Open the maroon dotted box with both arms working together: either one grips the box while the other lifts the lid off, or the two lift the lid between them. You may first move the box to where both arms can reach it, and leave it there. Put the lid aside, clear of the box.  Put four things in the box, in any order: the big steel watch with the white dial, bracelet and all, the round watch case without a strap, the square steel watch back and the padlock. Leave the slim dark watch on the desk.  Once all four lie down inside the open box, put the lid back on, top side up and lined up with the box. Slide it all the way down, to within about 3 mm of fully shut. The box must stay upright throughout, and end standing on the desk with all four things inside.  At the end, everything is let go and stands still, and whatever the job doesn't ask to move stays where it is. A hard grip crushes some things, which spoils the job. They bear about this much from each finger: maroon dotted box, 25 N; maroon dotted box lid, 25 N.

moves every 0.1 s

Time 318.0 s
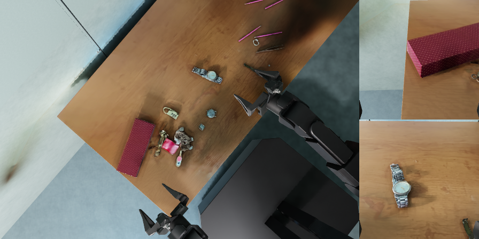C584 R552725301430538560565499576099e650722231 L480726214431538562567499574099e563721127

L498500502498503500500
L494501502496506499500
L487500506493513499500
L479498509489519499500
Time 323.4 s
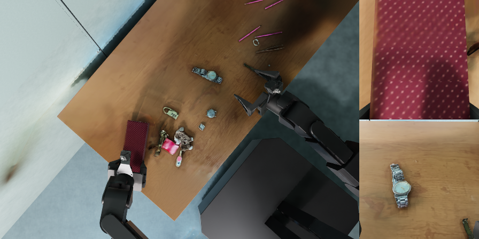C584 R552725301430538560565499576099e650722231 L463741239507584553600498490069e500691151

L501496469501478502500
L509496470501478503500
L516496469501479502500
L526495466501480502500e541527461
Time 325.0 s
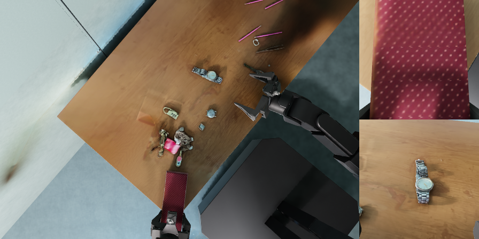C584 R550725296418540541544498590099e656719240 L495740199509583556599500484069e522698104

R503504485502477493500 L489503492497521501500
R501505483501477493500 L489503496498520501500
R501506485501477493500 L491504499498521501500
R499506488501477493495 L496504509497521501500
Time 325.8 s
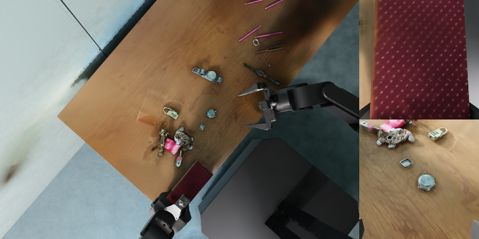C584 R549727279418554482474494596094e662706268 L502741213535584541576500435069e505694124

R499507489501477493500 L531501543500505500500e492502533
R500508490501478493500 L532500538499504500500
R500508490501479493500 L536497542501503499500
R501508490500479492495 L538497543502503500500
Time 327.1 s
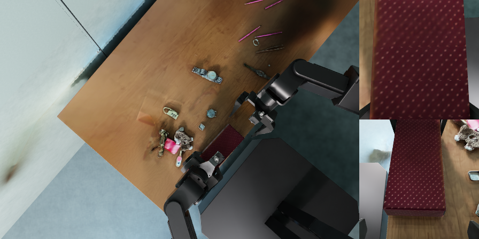C584 R549730268448564443426500568089e646695288 L525740241538583540573500432069e509701147

L498501499
L498501499
L498501499
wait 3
R497506495
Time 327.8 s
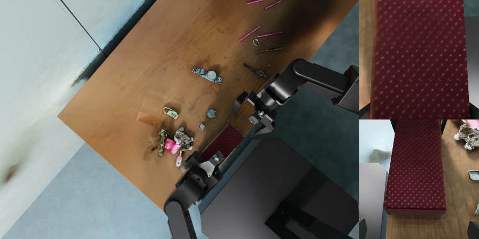C584 R549730268448564443426500568089e645696287 L525740241537584540573500431069e509701147

R494512490500501500500
R488520483
R483523475498501501500
R487520478497501500500
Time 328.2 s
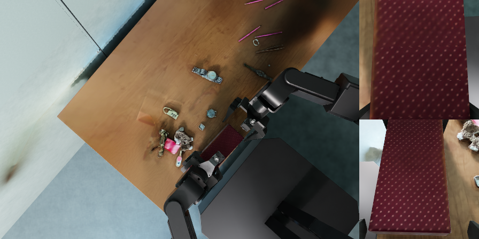C584 R544737263448565445427499568089e641700284 L525740241537584540573501431069e509701147

R493513486
R497506496500501500495
R499503497500501500495
R499501496499500501492
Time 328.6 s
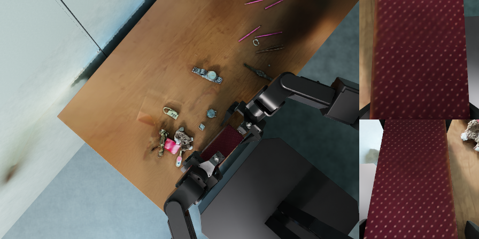C584 R543739262448565445427500569083e640701282 L525740241537584540573501431069e509701147

R499501495499500501492
R499501496499501500492
R500501496499500500492
R500500496500500501492
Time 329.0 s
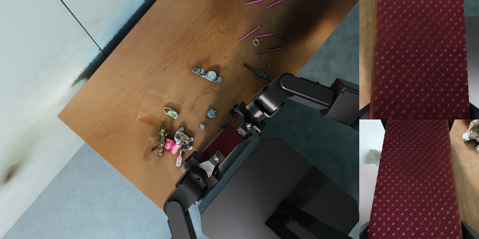C584 R543740261448565444427500569070e640702281 L524740241537584540573501432069e508701147

R499500499500500501492
R499500499500500500492
R499499500500500500495
R499498499500500500495
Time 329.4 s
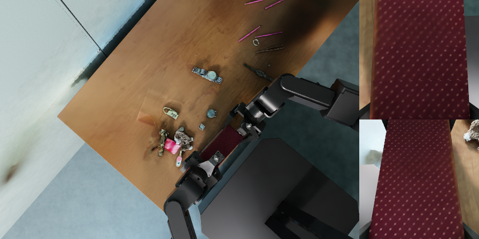C584 R543740261447564444427500569068e640702281 L524741241537584540573501432069e508701147

R499492500500500500506 L501493500
R499486500 L501487500
R500481501 L500481500
R501478501 L501476502
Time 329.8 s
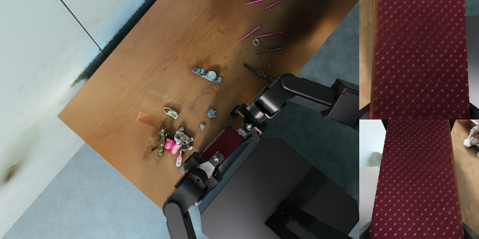C584 R543736260448564444428502569068e640702282 L524737240538584539573499432069e507700147

R500477503 L500477503
R500479503 L500478502
R501487502 L501486501
R501494501 L501493501
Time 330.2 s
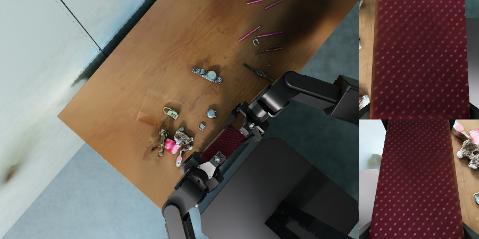C584 R542730260447564444428501569068e641700284 L524731241537584539573500432069e505698147

R502497501 L502497501
R502497501 L502497501
R502497501 L502497501
R502498501 L502498501
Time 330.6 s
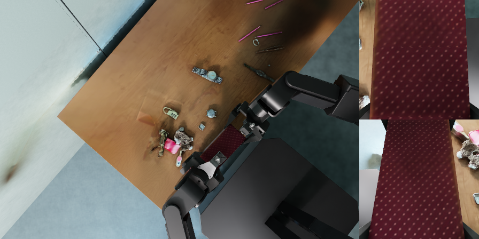C584 R543730260447564444428501569068e641699284 L524731241537584540573500432069e505698147

R501498501
hold
hold
hold
hold
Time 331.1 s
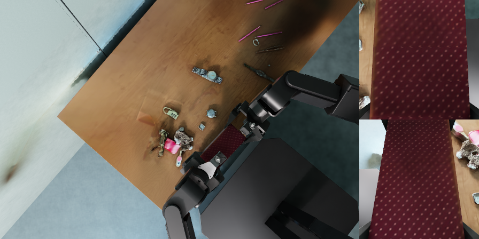C584 R543730260447564444428501569068e641699285 L524730241537584540573500432069e505698147

R500500501500500500520
R500500501500500500520
R500500501500500500513
hold
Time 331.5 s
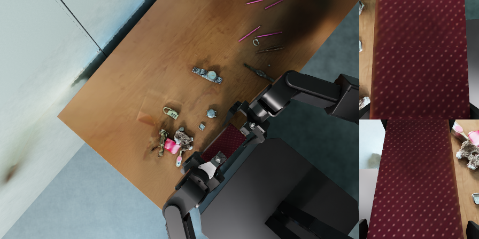C584 R543729260447564444428501569086e642699285 L524730241537584540573500432069e505698147

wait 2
R506500507 L494499495
R511499512 L489497490
R514499523501503499500 L479498489499491500500
R513498529501504499500 L471499490499483501500
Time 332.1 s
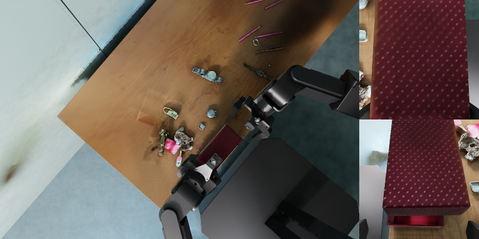C584 R547728265448565445428500569086e644697287 L520729239535584543578500437069e505697144

R503500531501512495495 L467499491500477501500e503501474
R492503532501520491495 L466504488499473500500e507504472
R485503531502523490492 L463504486499472500500
R482502532502524490492 L463502488501472500500
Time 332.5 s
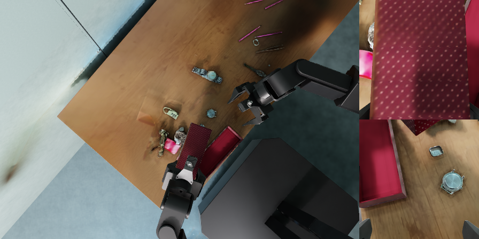C584 R545731279444574463451507587078e646695288 L505729237516584552596500471069e507699136

R478498529502524491492 L465502489500473500500
R473496526501524492492 L465502489500473500500
R471497522501523493492 L464501490500472500500
R473499526502524492492 L466502491501472499500
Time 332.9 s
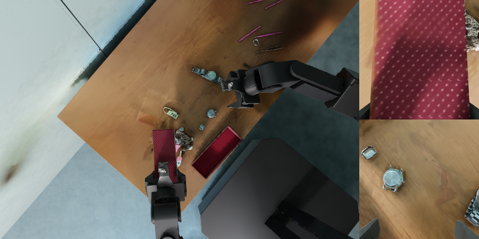C584 R537730293447584487487507599065e639697286 L489729233492584554599501512069e512702132

R475500528501525491492 L470502495501473499500
R475502529501525490492 L471502495501473499500
R476504528500524490492 L474504495501475499500e509509510
R476506526500524490492e458493502 L476507494500476498500e508507511
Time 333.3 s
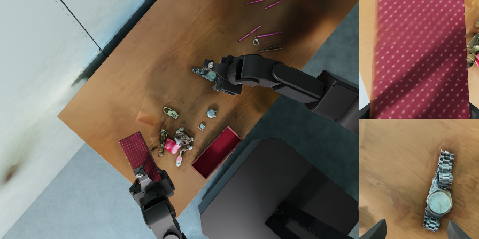C584 R528730306458591508525503597052e625698285 L476728230472583548587501549069e516706135

R481509519500518492492e467491504 L483518495499485499500
R487511512500511493492 L491527499500492498500
R492517504499506495494 L495534496498496498500
R493521498498501497500 L499539494498497498500
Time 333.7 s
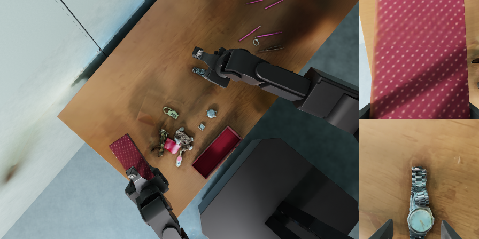C584 R524732312466593514538500592041e617695287 L471735231467582546582501558069e518707137

R495515497 L502534494498498498500
R498508497 L504528496497499497500
R497504496e498497502 L502516498498499498519
R497504496e498497502 L502510498499499499519
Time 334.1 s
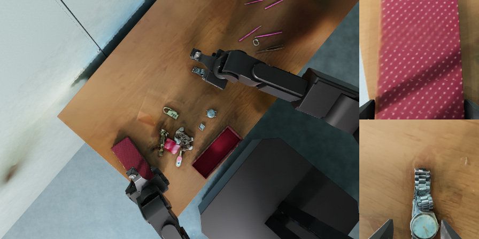C584 R523734311467593513538501593041e616695286 L471742230467583545581500559080e519708137

R498503498 L503507499499500499512
R501503502 L503507499
R501503502 L502507499
R501502501 L502507499
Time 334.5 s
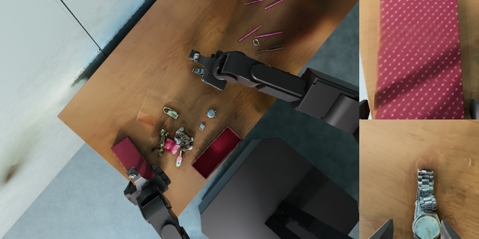C584 R523735311467594513538501593041e615695287 L471742230467583545581500558086e519708137

L502506499
L502504499
L502503499
L501502499
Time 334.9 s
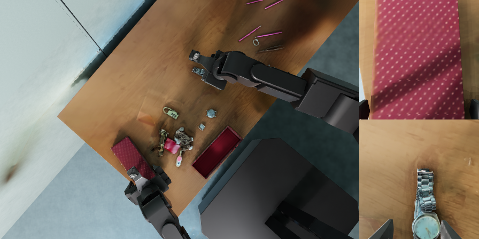C584 R523735311467594513538501593041e615695287 L471743230468583545581500559086e519708137

hold
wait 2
L496499504498500498500
L492497509496500497500
R498507503 L485493517494500496500
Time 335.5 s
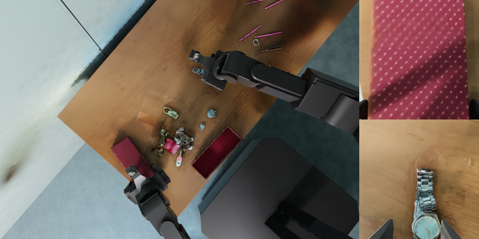C584 R523735311467593513538501592041e615695287 L470744230471587540581500559086e518708140

R496513506 L481492521493500495500
R494522507 L480494522494500495500
R490527505500501499500 L482499520494500495500
R490524499 L486503515494500495500
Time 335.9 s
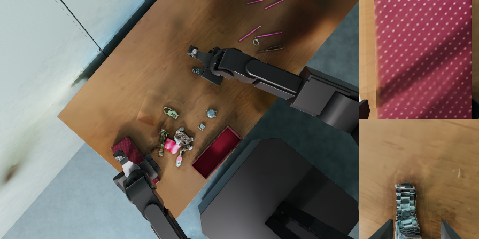C584 R521742316467593515540500592041e613694287 L464743238477592531581500558086e511702152

R492517494 L488503513495500495500
R495507496499499499467 L492500508497499497500
R497502497499499500467 L495498504
R497502494499499500481 L499497502
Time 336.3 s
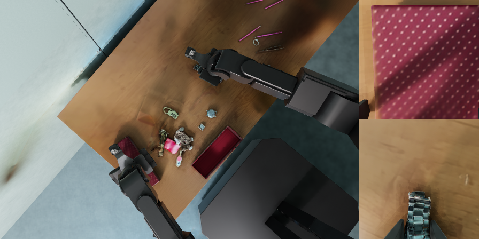C584 R520745316467593514540500592023e611693286 L462745240480594528581500559086e508700157

R498503494500499499486 L498497502
R498503494499499499486 L498497502
R498503494499499500486 L498497502
R497494494500498500490 L499497502
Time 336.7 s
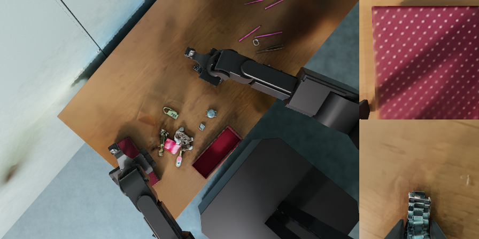C584 R520745316467593514540500592023e611693287 L462744240480594528581500559086e508700157

R498485495500496500490 L499497502
R498466497500493500490 L499497501
R497449500501491502490 L499498501
R497440503503490504490
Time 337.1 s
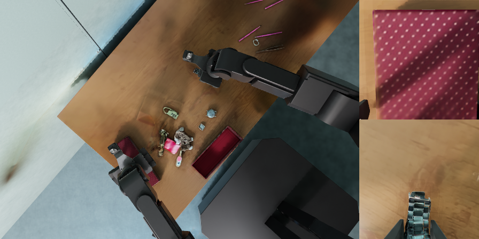C584 R519735312469595508530502595023e611691288 L461744240480594528581500559086e508699157

R500443500503489504490e512479521
R505462478502483503490e517486516 Le495496497
R510477463504477502490 Le495496497
R511488448502474502490 L497499497
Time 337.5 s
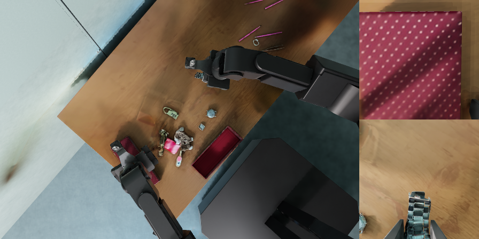C584 R520722302465594501505501600023e616687294 L463744242482594528582498558086e507699158

R514495440501473501490 L494499494
R516497440501474501490e515494508 L496499496
R516495442501474502490e512488511 L498500498
R518495445504472501490
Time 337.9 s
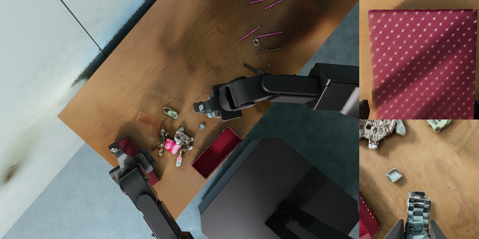C584 R526724278468594487468502595023e619687295 L462744241481594527581500558086e507698157

R513490443502473502490
R512491440501473502490
R513493438500473502490e488486508
R509495445499477502490e484482509
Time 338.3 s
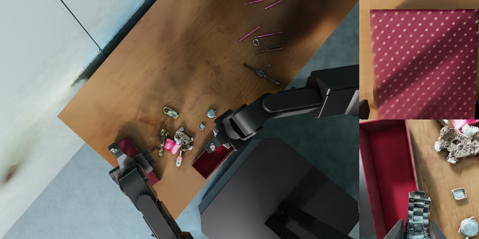C584 R531724255474594476437502578023e617685295 L462744241481594528581499559086e507698157

R509495462502481502490 Le495496498
R505501482501491501490 Le495496498
R503507490500496501490e496493504
R500504493e497493504
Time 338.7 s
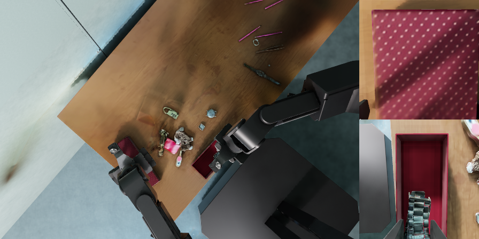C584 R533725247476593473428502569023e614682297 L462744240481594527581500559086e506697156

R502500502
R499496504 L502500501
R499496504
R500496503
R500496504
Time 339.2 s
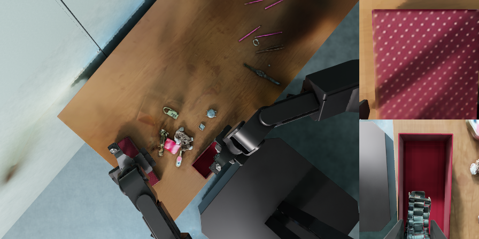C584 R533726246476593473427501569023e613681297 L462744240480594527581500559086e506697156

R500497503
R500497503
R501498502
R501498501
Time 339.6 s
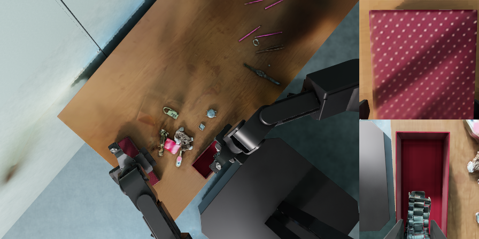C584 R533725247476594474428501569023e613681297 L462744241481594528581499559086e506697156

hold
hold
hold
hold
R500502504
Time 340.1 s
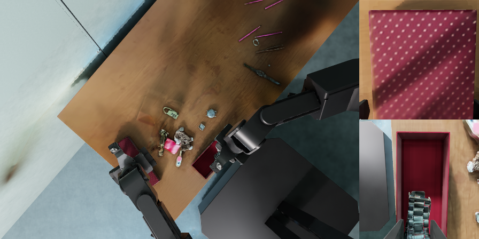C584 R533725247476593474428500569023e614681297 L462744241481594528581499559086e506697156

R501504509
R501521510
R500538508e501505497
R501548502499501496490e497510493
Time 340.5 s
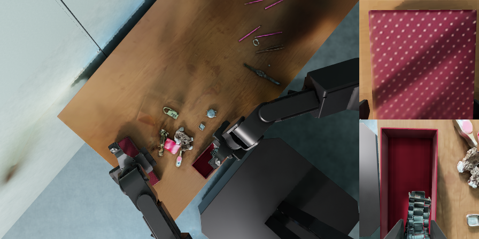C584 R531730250472593475427496568023e614681297 L462744241481594528581499559086e506697156

R504551497500500495490
R502538495499501496490
R501526491498500497490
R500515494498500498514
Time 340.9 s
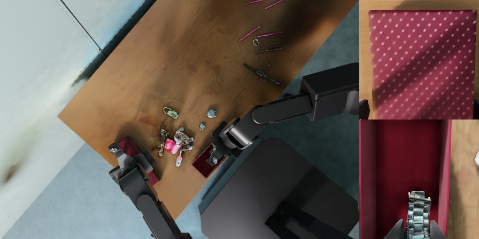C584 R531741251473593475428497569023e614684295 L462744241481594528581499559086e506697156

R502511495499500497509
R502509494499500498507
R502508493
R502508492
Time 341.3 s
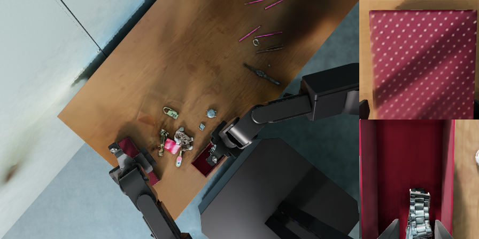C584 R531742251474593475428498569031e614684295 L462744241481594528581499559086e506697156

R502508493
R502499494
R501488497
R500471498
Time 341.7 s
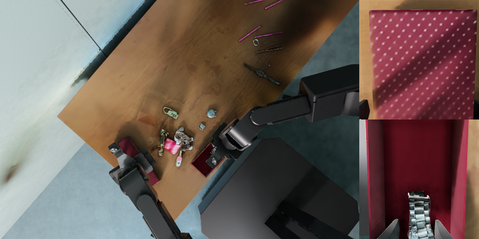C584 R533742249477594474428502569031e613684295 L462744241481594528581499559086e506697156

R499457498
R489461510503498501500
R484474522507498498500
R474491536511498492506
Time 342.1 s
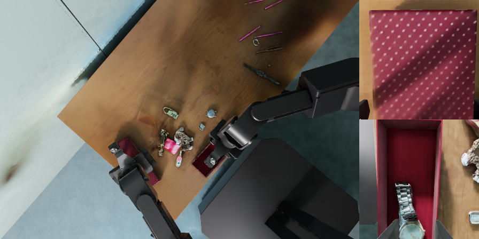C584 R530731253482596479425500567032e608678297 L462744241481594528581499559086e506697156

R466501542514496488506
R466504538513498490506
R474505531510501492500e460468496
R489511520506501495500e477477499
